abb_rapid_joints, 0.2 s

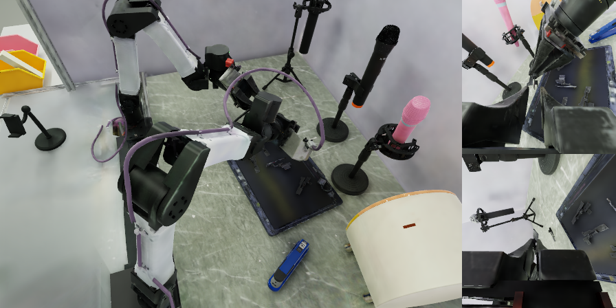R joints 37 107 70 9 9 93, 429 33 161, 78 41 -47, -41 -24 -88, 9. L joints -16 101 39 62 46 26, 398 83 165, 49 -87 1, -78 -44 -44, 22. Camera 118 -482 741, 19 59 -79, 96 -29 1
T_ROB_R: MoveAbsJ [37.3,106.7,69.5,8.9,8.6,93.2], vmax, fine, tool0;
T_ROB_R: g_MoveTo 9.1;
T_ROB_L: MoveAbsJ [-15.8,101.1,39.3,61.5,46.0,26.2], vmax, fine, tool0;
T_ROB_L: g_MoveTo 22.1;

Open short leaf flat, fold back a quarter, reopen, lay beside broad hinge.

T_ROB_R: g_MoveTo 0.0;
T_ROB_L: MoveAbsJ [-16.0,102.2,40.9,61.1,46.0,26.1], vmax, fine, tool0;
T_ROB_L: g_MoveTo 21.7;
